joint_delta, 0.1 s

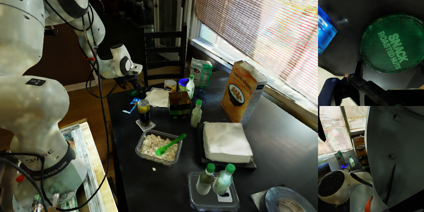R joints 60 50 -16 -109 -1 168 52, 485 442 4, 27 1 -96, -2 100 0, 87. Camera 151 -395 629, 39 65 -65, 85 -52 -1

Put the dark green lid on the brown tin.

R507500497493500506506501
